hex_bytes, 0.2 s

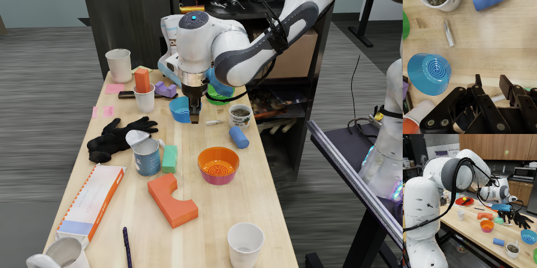R -22 603 865, -1 97 25, -1 25 -97, 36. Camera 716, 0 61 79, 100 1 0

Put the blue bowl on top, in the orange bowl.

77C6B78568047F6822991
